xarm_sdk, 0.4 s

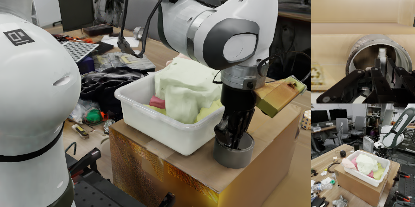R 407 -109 291, -3 0 -100, -100 1 3, 13. Camera -128 -355 727, 65 58 -49, 66 -75 0
arm.set_servo_cartesian([406.9, -109.3, 291.2, 178.4, -0.2, -90.3])
arm.set_gripper_position(132)

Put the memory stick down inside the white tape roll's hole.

arm.set_servo_cartesian([417.0, -113.7, 285.5, 179.6, -0.1, -89.7])
arm.set_gripper_position(0)
